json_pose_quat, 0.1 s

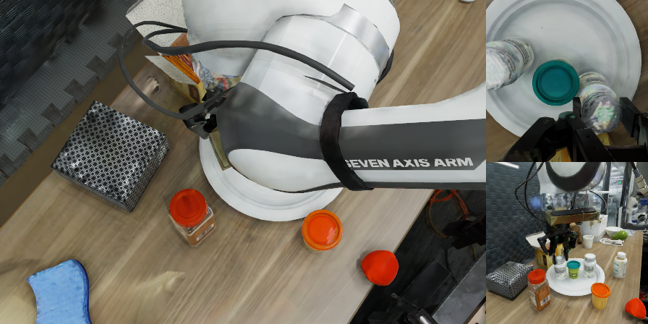R 561 167 81, -1 0 -100, 34 94 0, 39. Camera 361 354 736, 23 -23 -95, -69 -72 0
{"arm": {"position": [0.561, 0.167, 0.081], "rotation": [0.008, -0.172, -0.985, 0.000], "gripper": 0.039}}

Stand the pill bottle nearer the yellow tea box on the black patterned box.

{"arm": {"position": [0.562, 0.167, 0.111], "rotation": [0.003, -0.172, -0.985, -0.001], "gripper": 0.000}}
